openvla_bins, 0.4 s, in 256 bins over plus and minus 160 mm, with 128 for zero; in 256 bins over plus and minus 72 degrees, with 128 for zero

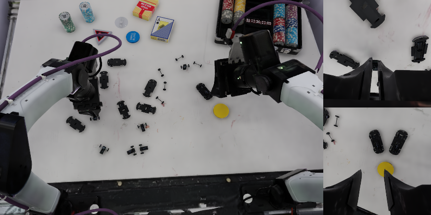R 172 -55 774, -37 -10 92, 92 -18 35, 46. L -210 11 824, 0 22 98, 99 -13 3, 9. Camera 803, 0 -37 -93

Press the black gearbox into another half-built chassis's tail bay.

87 142 78 162 76 100 142 180 114 67 166 168 148 0
